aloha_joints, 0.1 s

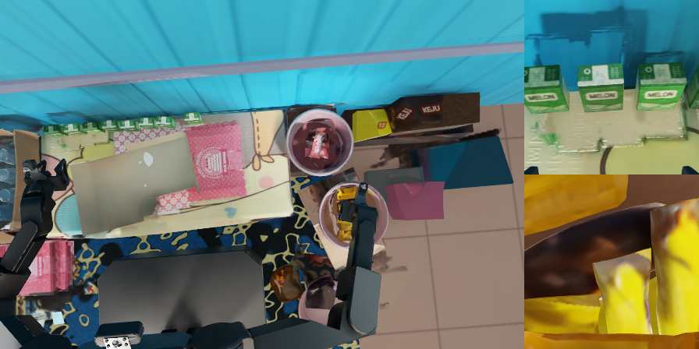R joints -12 70 30 -60 -79 3 65, 297 -635 41, 0 1 -100, -30 -95 -1, 61. L joints 33 -50 -43 102 54 35 -40, 534 324 201, 82 0 -57, -1 -100 -1, 59. Camera 342 -328 1377, 9 0 -100, -8 -100 -1
[0.580, -0.873, -0.752, 1.773, 0.950, 0.614, -0.699, 0.59, -0.204, 1.216, 0.525, -1.049, -1.387, 0.051, 1.140, 0.61]

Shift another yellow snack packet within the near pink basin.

[0.580, -0.873, -0.752, 1.773, 0.950, 0.614, -0.699, 0.60, -0.196, 1.259, 0.521, -1.076, -1.399, 0.065, 1.152, 0.60]
